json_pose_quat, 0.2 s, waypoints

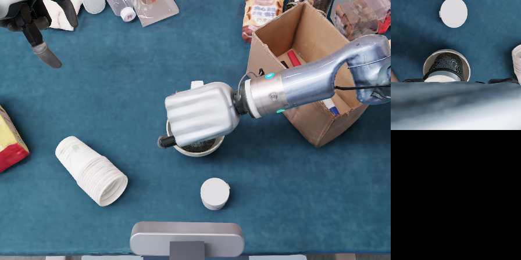R 322 7 156, 16 4 -99, -42 91 -3, 93, tips -19 75 135, -30 157 143, -34 76 91, -46 75 79, -60 76 58. L 403 212 283, -23 -63 -74, 97 -7 -24, 85, tips 6 77 132, 18 154 138, 25 79 87, 42 76 78, 55 79 64. Camera -7 -5 859, 42 1 -91, 4 -100 1
{"right": {"position": [0.322, 0.007, 0.156], "rotation": [0.082, -0.217, 0.973, 0.004], "gripper": 0.093, "thumb": [-0.019, 0.075, 0.135], "index": [-0.030, 0.157, 0.143], "middle": [-0.034, 0.076, 0.091], "ring": [-0.046, 0.075, 0.079], "little": [-0.060, 0.076, 0.058]}, "left": {"position": [0.403, 0.212, 0.283], "rotation": [0.152, 0.654, 0.665, -0.327], "gripper": 0.085, "thumb": [0.006, 0.077, 0.132], "index": [0.018, 0.154, 0.138], "middle": [0.025, 0.079, 0.087], "ring": [0.042, 0.076, 0.078], "little": [0.055, 0.079, 0.064]}}

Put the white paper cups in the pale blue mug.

{"right": {"position": [0.291, 0.010, 0.148], "rotation": [0.112, -0.244, 0.963, 0.006], "gripper": 0.100}, "left": {"gripper": 0.092, "thumb": [0.006, 0.078, 0.132]}}
